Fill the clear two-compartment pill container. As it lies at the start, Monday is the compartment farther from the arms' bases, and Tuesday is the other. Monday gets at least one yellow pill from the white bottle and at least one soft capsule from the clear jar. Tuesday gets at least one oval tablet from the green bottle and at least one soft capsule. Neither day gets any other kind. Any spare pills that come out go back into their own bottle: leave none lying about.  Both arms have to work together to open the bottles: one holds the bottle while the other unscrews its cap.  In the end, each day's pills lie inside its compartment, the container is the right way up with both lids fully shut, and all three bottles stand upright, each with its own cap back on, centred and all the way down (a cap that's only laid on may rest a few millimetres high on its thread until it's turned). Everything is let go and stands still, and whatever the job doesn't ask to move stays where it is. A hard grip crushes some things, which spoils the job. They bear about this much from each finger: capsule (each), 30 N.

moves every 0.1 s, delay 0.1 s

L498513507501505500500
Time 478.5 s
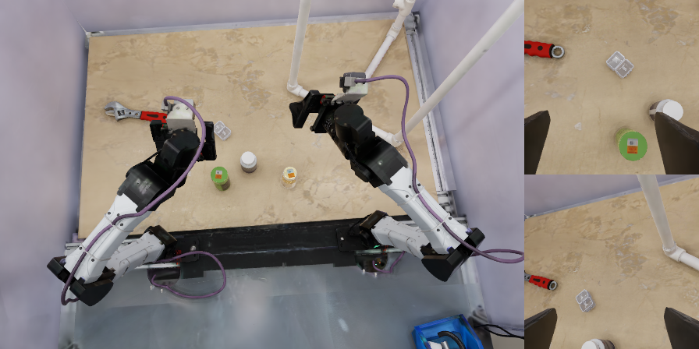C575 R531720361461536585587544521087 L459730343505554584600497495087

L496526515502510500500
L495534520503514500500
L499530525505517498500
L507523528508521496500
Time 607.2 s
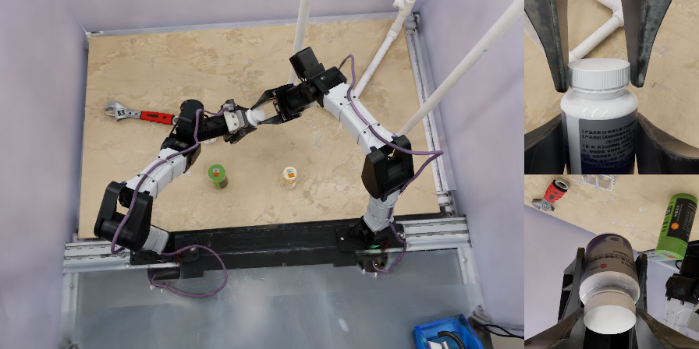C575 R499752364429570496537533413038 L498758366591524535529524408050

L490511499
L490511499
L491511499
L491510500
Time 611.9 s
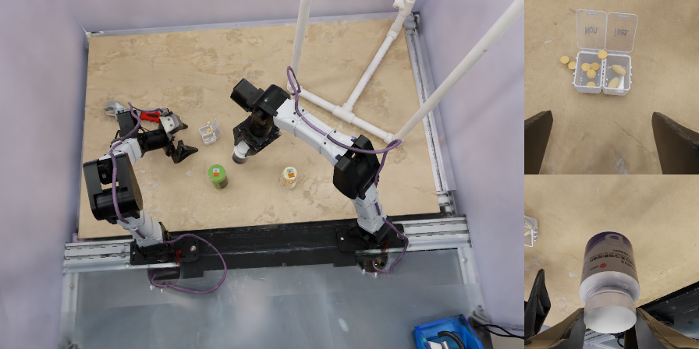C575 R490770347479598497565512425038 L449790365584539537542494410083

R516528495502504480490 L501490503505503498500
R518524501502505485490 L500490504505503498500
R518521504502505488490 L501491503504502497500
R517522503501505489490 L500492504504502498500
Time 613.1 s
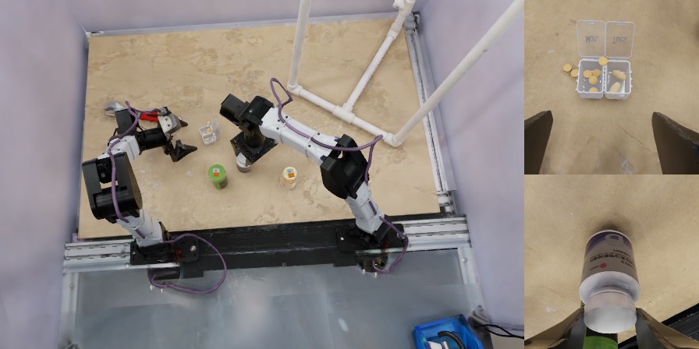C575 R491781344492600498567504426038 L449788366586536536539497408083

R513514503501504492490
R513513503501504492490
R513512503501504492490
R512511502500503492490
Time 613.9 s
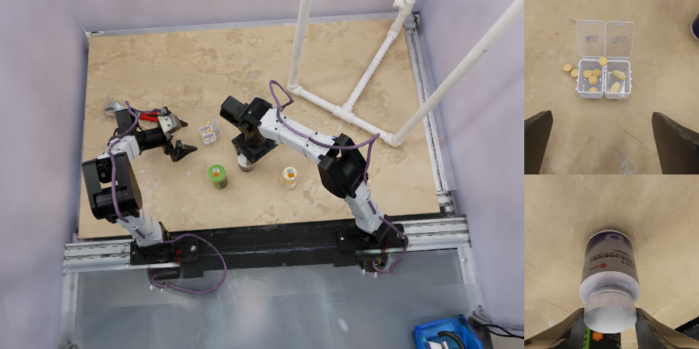C575 R492784345495600500564503423038 L449788366586536536539497408083

R507503498499500497490
R507503499499500497490
R506503499499500497490
R506503498499499497490
R505503497499499497490
R505503498499499497490
R505503498499499497490
R505503498
R503503498
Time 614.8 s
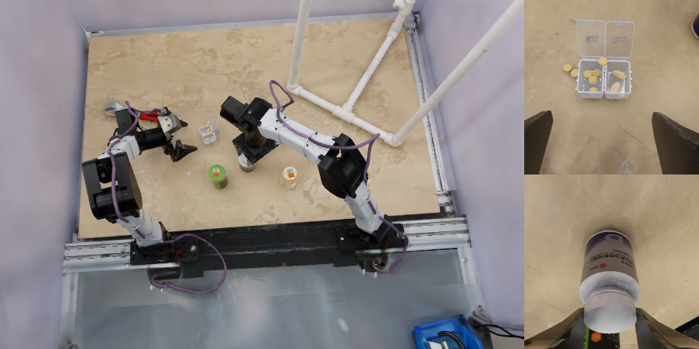C575 R492784345497600500564502423038 L449788366586536536539497408083

R502502499
R502502499
R502502499
R502502499
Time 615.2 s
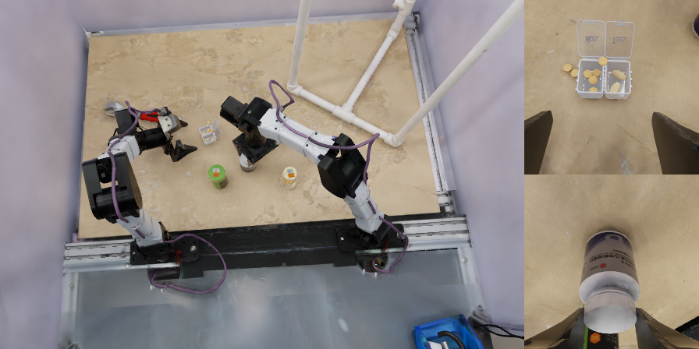C575 R493784345497600500564501423038 L449788366586536536539497408083

R502502499
R502502499
R501502498
R501502498
R502502498
R502502499
R502502499 L511500506500497500466
R502502499 L521499511500496500466
R502502499 L523498513501495501476
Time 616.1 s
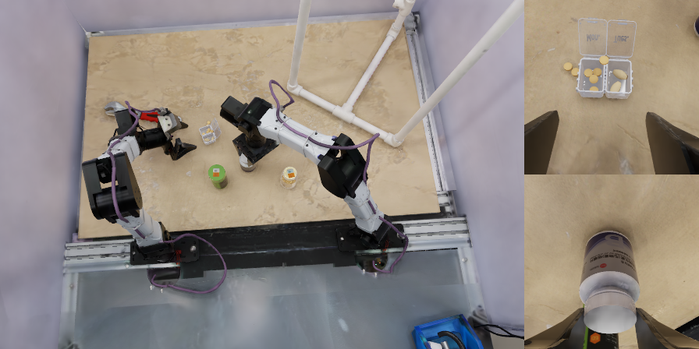C575 R493784345497600500564501423038 L450789366586536536541495409062

R502502498 L523492518504495501481
R501502498 L516489521506494501483
R501502498 L513489520506495501488
R502502499 L512489518506496501500
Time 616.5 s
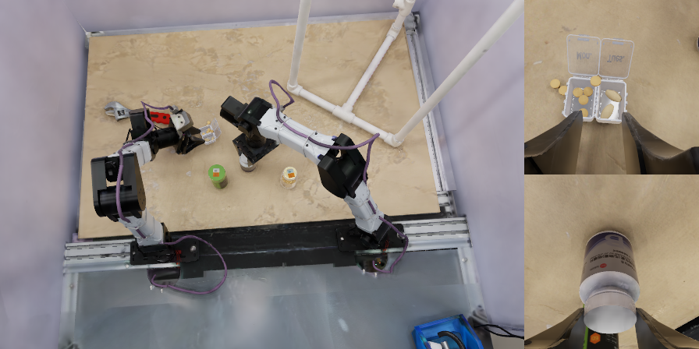C575 R493784345497600500564501423038 L457791368585538538544493410033

R502502499 L509490514506497501500
R502502499 L507493511505498501500
R501502498 L507496509504498500500
R501502498 L508497508504499500500
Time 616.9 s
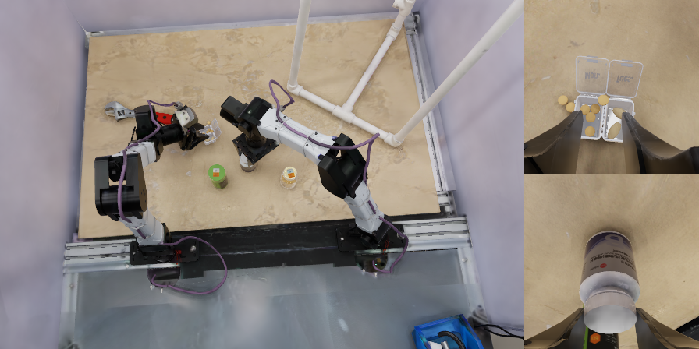C575 R493784345497600500564501423038 L460789371583537541546495411033

R501502498 L510499508503500500500
R502502499 L509501507
R502502499 L507500506503500501500
R502502499 L504497506504499501500
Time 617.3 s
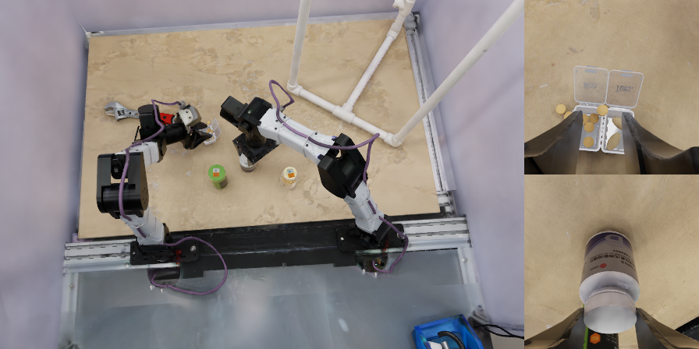C575 R493784345497600500564501423038 L462790372584537541546494411033

R501502499 L502495506504499501500
R501502498 L502496505504500501500
R501502498 L502496504504500501500
R501502498 L502496504504500501500
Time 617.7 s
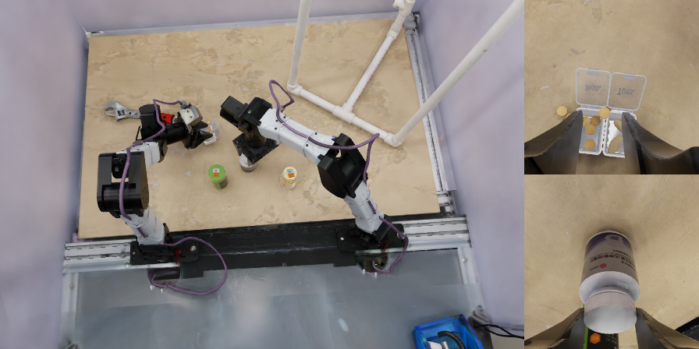C575 R493784345498600500564501423038 L462790372583537542547495412033

R502502499 L502496503503500501500
R502502499 L501497502
R502502499 L500498501
R501502499 L500498501
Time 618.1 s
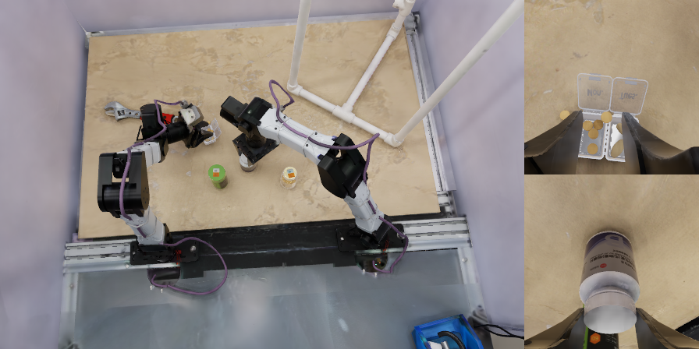C575 R493784345498600500564501423038 L463790373583537542547497412033

R501502498
R501502498
R501502498
R502502499
R502502499
R502502499
R501502498
R501502498
R501502498 L500500500
R502502499 L501502500
R502502499 L501503501
R502502499 L502505501500501499500
R501502498 L501507501
